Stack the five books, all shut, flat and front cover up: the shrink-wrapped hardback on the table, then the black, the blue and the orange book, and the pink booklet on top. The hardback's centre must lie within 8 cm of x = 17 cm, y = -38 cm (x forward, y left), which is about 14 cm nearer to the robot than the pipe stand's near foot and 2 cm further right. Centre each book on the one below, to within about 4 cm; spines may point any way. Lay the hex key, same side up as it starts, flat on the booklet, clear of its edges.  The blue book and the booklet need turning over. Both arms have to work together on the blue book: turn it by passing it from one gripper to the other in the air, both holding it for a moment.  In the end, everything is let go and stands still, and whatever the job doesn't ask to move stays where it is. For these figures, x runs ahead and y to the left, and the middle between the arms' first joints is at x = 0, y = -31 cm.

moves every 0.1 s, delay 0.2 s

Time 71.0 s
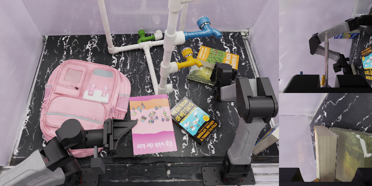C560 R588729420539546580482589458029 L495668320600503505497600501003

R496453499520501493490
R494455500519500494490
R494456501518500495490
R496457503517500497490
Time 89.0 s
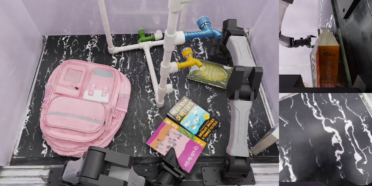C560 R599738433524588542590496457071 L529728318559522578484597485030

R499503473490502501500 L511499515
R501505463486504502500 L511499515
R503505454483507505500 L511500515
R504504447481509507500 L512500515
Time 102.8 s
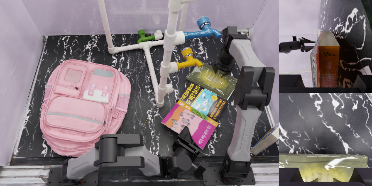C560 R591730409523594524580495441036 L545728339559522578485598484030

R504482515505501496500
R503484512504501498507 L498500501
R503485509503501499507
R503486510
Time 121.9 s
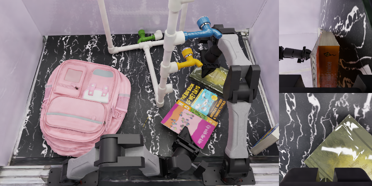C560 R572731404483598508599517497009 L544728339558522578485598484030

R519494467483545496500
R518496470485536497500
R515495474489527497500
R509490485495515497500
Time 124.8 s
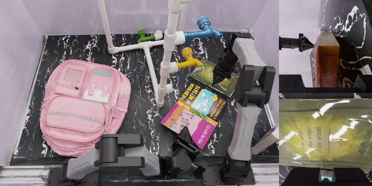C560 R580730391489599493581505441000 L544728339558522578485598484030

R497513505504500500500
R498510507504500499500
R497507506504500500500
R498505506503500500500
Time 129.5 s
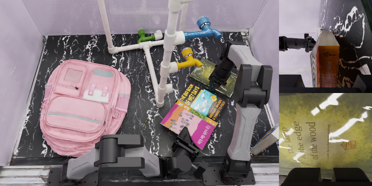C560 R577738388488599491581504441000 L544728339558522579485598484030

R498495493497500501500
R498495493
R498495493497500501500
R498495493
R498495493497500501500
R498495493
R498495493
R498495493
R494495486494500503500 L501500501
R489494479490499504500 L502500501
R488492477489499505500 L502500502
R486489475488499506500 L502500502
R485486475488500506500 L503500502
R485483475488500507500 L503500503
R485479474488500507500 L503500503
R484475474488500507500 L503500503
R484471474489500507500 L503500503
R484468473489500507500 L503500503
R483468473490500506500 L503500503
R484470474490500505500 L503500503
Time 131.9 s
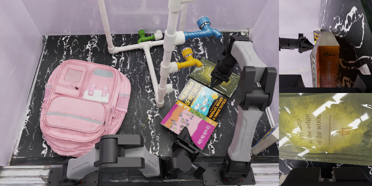C560 R577728387488599495580507441000 L544728339558522579485598485030

R490491482490498503500 L510501512
R493494486491498502500 L513501516
R496497491492498501500 L517502520
R499500495493498501500 L519502523
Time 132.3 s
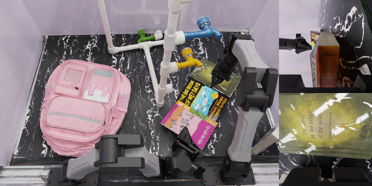C560 R577724387487599495580507441000 L544728339558522579484598485030

R502503498493498500500 L520503524
R504509499492498500500 L520504524
R506514501492498499500 L519505524498502498490
R507519502492498499500 L519506523498501498490
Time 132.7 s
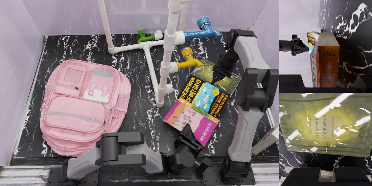C560 R577720390487599499580510441000 L547727343557522579482597486030

R511524510497498496500 L514505518498500497490
R513528515500498495500 L512505515498500496490
R516539519502498493500 L509505513498500496490
R519548524503498491500 L508505512498500496490
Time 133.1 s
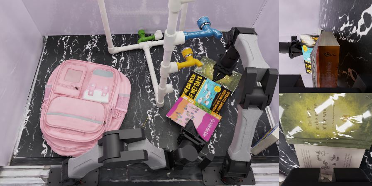C560 R577719388484599494580509441000 L550727346557523579481597485030

R524553530507498488500 L507505510498500496490
R528555535511499485500 L505505508498500496490
R531546537512499483500 L504505506498500496490
R533534537512499483500 L502506504498500496490
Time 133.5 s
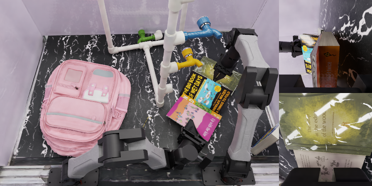C560 R579724392487599499580509441000 L550727347558523578481597486030

R533513537513499483500 L502506503498499496490
R536497542516499481500 L502506503498499496490
R542494554522501476514 L502506502498499496490
R547495566528502472511 L501506502498499496490
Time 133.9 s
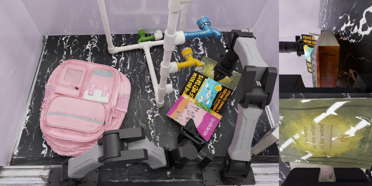C560 R582727394493600501581506441000 L551727347558523578481597486030

R543500562526502475521 L501506501498498496490
R545498568530503474506 L500506499498498496490
R540496562527503478506 L500505498499498497490
R544493567530503476500 L500504498499498498490
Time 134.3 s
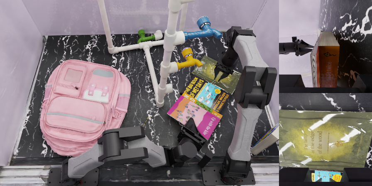C560 R586726398504600507582501442024 L551727348559523577482597485030

R539490562528503479512 L500503498
R542488566531503477512 L500501498
R544484568532503475505 L499501498
R541482564531503477500 L499501498
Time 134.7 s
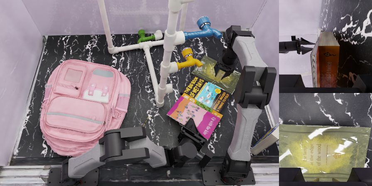C560 R590728403513598514582498442035 L551728348559522578485597484030

R537480560528504480500
R533479554525504483500
R536481556525504482511
R538482559525503481511 L498501501
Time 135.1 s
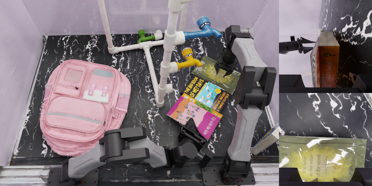C560 R593729407521595522582496442031 L551728348559522578485597484030

R537483558525503482505
R537486557523504484506
R536488555521504486509
R536490554520504487505
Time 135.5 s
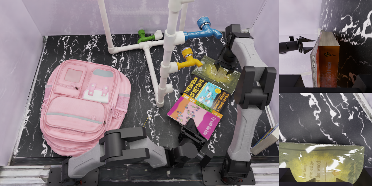C560 R595728410525593527582495443045 L551728348559522578485597483030

R536492555519505487500
R535497553518505488500
R536500551516505488500
R537500549516505488500
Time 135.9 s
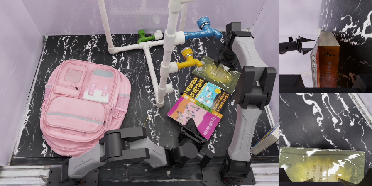C560 R595727414525592530582496443050 L551728348559522578485597483030

R536498547516505489500
R535496542515505489500
R533495541515505489500
R532495540515505489500
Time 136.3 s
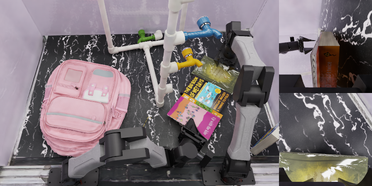C560 R597729416526592530582496443050 L551728348559522578485597483030

R531496539515505489500
R531496539515505489500
R530496537515504489500
R524493535515504490500
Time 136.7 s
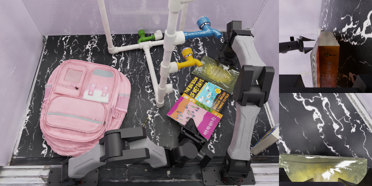C560 R598729417527591530582495442050 L551728348559522578485597483030

R517490531514502492500
R509489528513501494500
R505491523511500496500
R502493518508500498500
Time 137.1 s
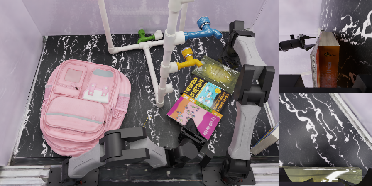C560 R604729422534587535580493440050 L551728348558522578485597483030

R500495513506500500500
R499497508504500500500
R499500504
R498501500
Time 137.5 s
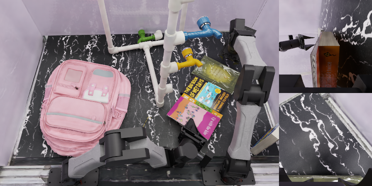C560 R605727426536584541579495439050 L551728348558522578485597483030

R499502497
R499503496
R499503496
R498503496
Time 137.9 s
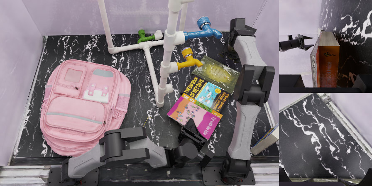C560 R605727427536583542579496439050 L551728348558522578485597483030

R498502496
R499501497
R499499498
hold
hold
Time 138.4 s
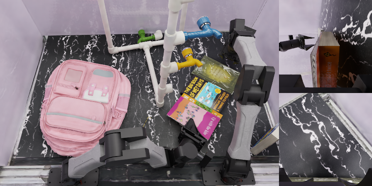C560 R605728426536584541579495439050 L551728348558522578485597483030

R500500490494490500500
R501502482488479498500
R503501473483466498511
R506500466480457497511
R510497464480452498512
R511493464482450498505
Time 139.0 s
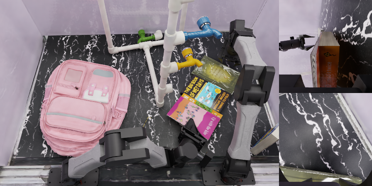C560 R605730421528588538591488461063 L551728348558522578485597483030

R510490464483449499509
R510487464485449499505
R510485463486449498505
R511484462486449498500
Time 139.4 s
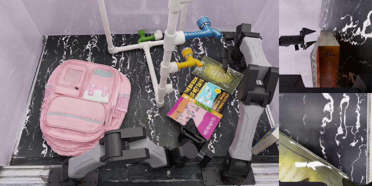C560 R610732411514595528598483508072 L551728348558522578485597483030

R511486461486449498500
R511487461486449499500
R510489463487452500500
R509489467489455502500
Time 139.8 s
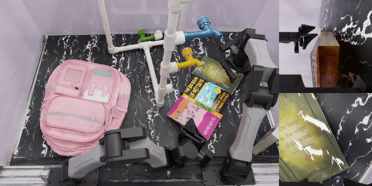C560 R613731399504599515583488554073 L551728348558522578485597483030

R506499482495471502500
R504508494501486501500
R501511502503494501500
R501510506504497500500
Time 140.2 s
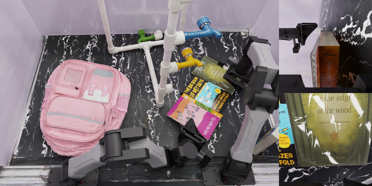C560 R615733389499600503562499579073 L551728348558522578485597483030

R502503509505498500500
R501503507504499500500
R494501510503500500500
R487499515503500501500
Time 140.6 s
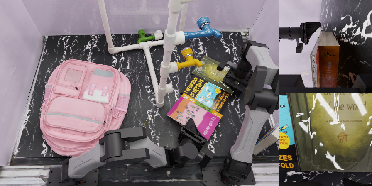C560 R615736389498600503561499579073 L551728348558522578485597483030

R486498520505499501500
R485498524507499502500
R484500525506499503500
R484501527506500503500
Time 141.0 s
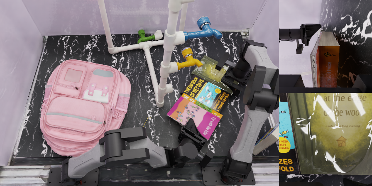C560 R612736391498600505560497580073 L551728348558522578485597483030

R483501530504501502500
R479502532503501502500
R476501534504501502500
R474501533504500502500
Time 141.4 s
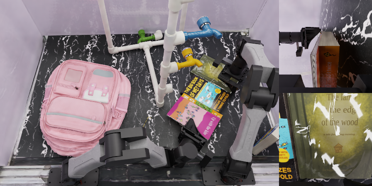C560 R610735396498600507561496579073 L551728348558522578485597483030

R478502528504500502500
R482502524503500502500
R488502516502500502500
R492502512
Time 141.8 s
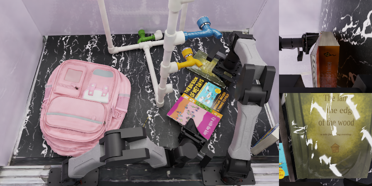C560 R605735404498600509561494579073 L551728348558522578485597483030

R499502499498500501500
R505501489495500500500
R507494486495500500500
R508486486496500500500
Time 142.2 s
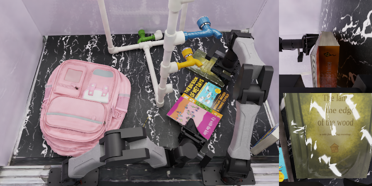C560 R604735404498600507561495579073 L551728348558522578485597483030

R505478490498501502500
R502471495500502503500
R477472523509502510500
R451477549516503518500
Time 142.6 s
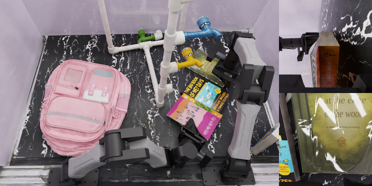C560 R605734399497600501562501578073 L551728348558522578485597483030

R431486562519503523500
R417499562516501526500
R412506559515499527500
R415505561517500528500
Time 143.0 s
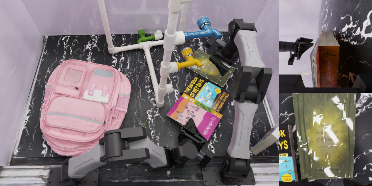C560 R591725416482596521564495577073 L551728348558522578485597483030

R420500565520501527500
R423495569524501527500
R436498552519500522500
R447503531512498517500
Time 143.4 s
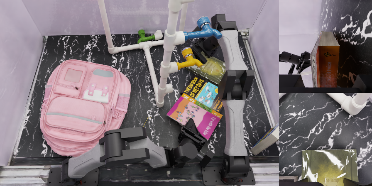C560 R567727435460583538565496576073 L551728348558522578485597483030

R467503516506498511500
R483500510504499507500
R492483512507500504500
R494481513508500503500
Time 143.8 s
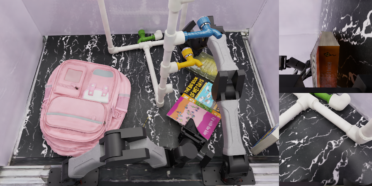C560 R555734439450577539564502577073 L551728348558522578485597483030

R495482510507500503500
R496483509506500502500
R497484506505500502500
R498484505504499501500
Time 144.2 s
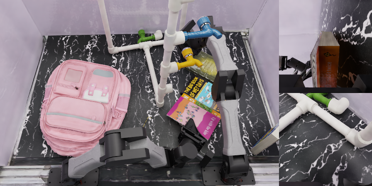C560 R555733441449575542564500577073 L551728348558522578485597483030

R499485504504499501500
R500490502
R500501497
R501508496
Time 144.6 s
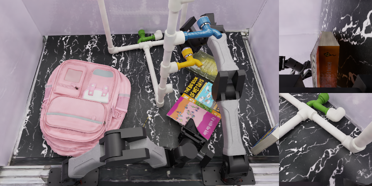C560 R554727443447571547564497577073 L551728348558522578485597483030

R501510496497500499500
R501508498
R501507498
R501507498
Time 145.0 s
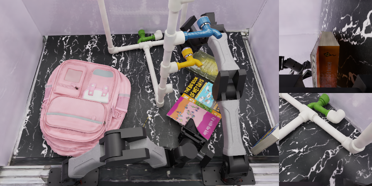C560 R554727443447571546564497577073 L551728348558522578485597483030

R501507498
R501508499
R501508499
R501508499
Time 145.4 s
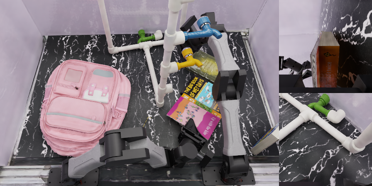C560 R554727443447572546564498577073 L551728348558522578485597483030

R501516501501500500500 L495497495500499499490
R501523502503499500500 L491495490
R500524499502499500500 L484494483
R499504505505500500500 L481494477500498498490
R497495510507500500500 L481493471500498497490
R496496511506500500500 L482493468500499497490
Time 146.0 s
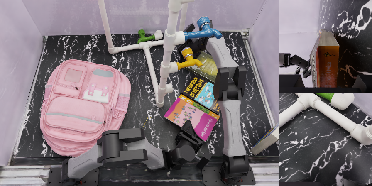C560 R554738439447574541563502578073 L546728345556523579484597483030

R503496505506500500500 L484493467500501496490
R510496498505500500500 L486493467500502496490
R515499492501501498500 L492495471500504496490
R517502489498502497500 L497497474500505497490
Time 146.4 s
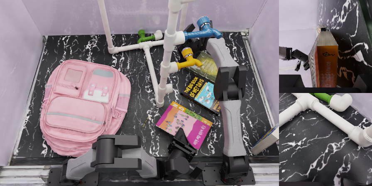C560 R554738441447572544562498578073 L537728336554523581483597483031

R526504485494503495500 L504496483500505497490
R536506480492503493500 L508496488499505497490
R543505477491503492500 L511495492499506497490
R549505474491503491500 L512495493499506497490
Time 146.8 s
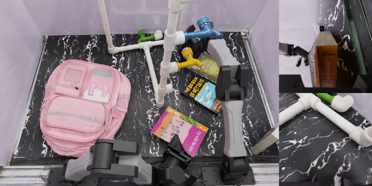C560 R556738440446572544561497579073 L534729331553522582483597484031

R553505473491502490500 L512495493499506497490
R554505473491502490500 L512495493499506497490
R547506476492503491500 L511495493499505497490
R541506479492503491500 L511495493499505497490
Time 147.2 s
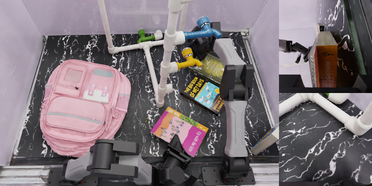C560 R565737437448574542561498580073 L534729331553522582483597484031

R531507481493503492500 L510495494499505497490
R524507483493503493500 L510495494499505497490
R513503486494502496500 L509495495499504497490
R503499488495500498500 L508496497499503497490
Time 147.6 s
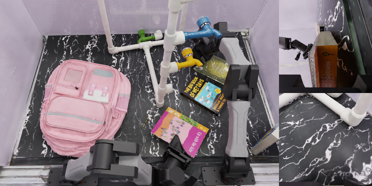C560 R569736436448575542560498580073 L534729330554522581483597485031

R504493487494501497500 L506496498499502497490
R505486485493501497500 L504497500499501497490
R506479488493504496500 L503497501
R505474492493506497500 L502497501
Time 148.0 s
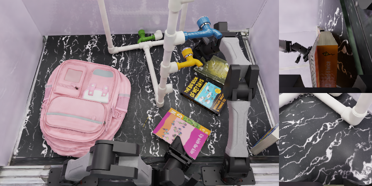C560 R570735434449577539560499580073 L536728329557522579483597485031

R510481487487521496493 L500497501
R517492479479535495493 L500497502
R519502469474544495489 L500497502
R519497469475548494500 L500497501
